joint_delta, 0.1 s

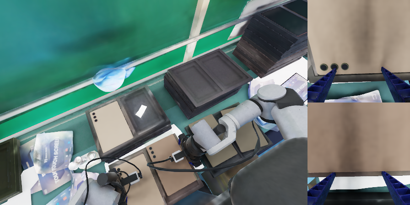R joints -61 -50 83 -125 127 -70 95, 220 -86 44, 0 20 -98, 100 -4 -1, 102. L joints -16 71 -38 -124 59 71 132, 232 265 45, -1 -15 -99, -100 5 0, 101. Camera 195 115 868, 40 -21 -89, -47 -88 0

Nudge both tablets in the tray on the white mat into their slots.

R501500500500502503499501 L500500500500500500500501
